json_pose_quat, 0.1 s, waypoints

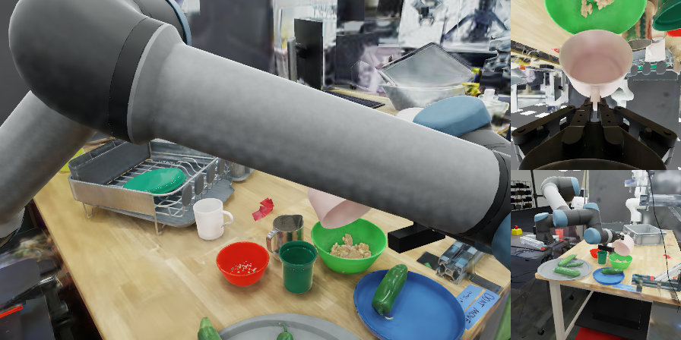R 696 -198 215, 30 93 -21, -95 31 0, 6. Camera 180 -547 521, 55 72 -42, 77 -63 -5
{"arm": {"position": [0.696, -0.198, 0.215], "rotation": [0.509, -0.457, 0.628, 0.371], "gripper": 0.006}}

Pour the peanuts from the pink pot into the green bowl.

{"arm": {"position": [0.692, -0.211, 0.211], "rotation": [0.537, -0.440, 0.604, 0.391], "gripper": 0.000}}
